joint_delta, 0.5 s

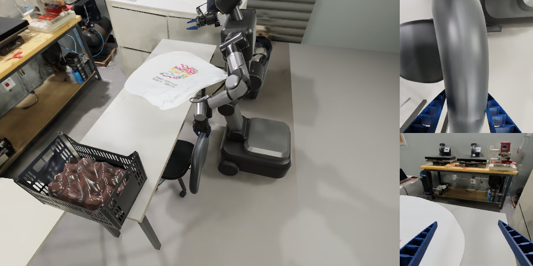R joints -9 -15 -43 -136 123 -76 64, 439 -325 223, 94 23 -25, 25 -97 3, 101. L joints 29 68 -4 -94 -102 -54 14, 107 495 -155, 0 -13 -99, -100 2 0, 58. Camera -143 1451 1016, 18 -63 -76, -97 -26 -1

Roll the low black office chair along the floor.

L577492542550573525646461
